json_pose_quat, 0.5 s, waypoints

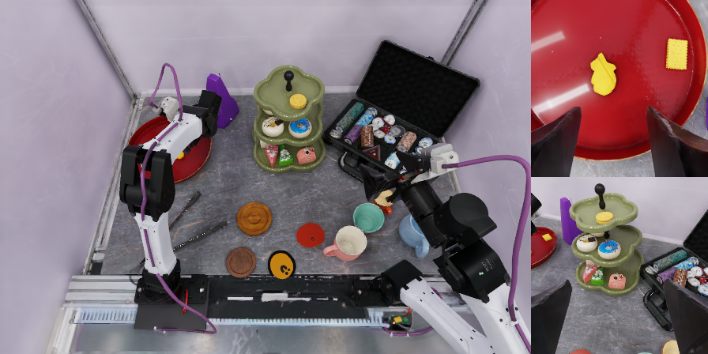R 200 -214 378, 93 37 4, 37 -93 -4, 87. L 453 314 118, 38 73 -58, 91 -41 7, 60. Camera -163 5 954, 49 4 -87, 2 -100 -3
{"right": {"position": [0.200, -0.214, 0.378], "rotation": [0.151, -0.682, -0.117, -0.706], "gripper": 0.087}, "left": {"position": [0.453, 0.314, 0.118], "rotation": [0.222, -0.738, -0.494, -0.403], "gripper": 0.060}}

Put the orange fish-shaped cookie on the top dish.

{"right": {"rotation": [0.152, -0.681, -0.117, -0.707]}, "left": {"position": [0.451, 0.326, 0.098], "rotation": [0.255, -0.740, -0.496, -0.375]}}
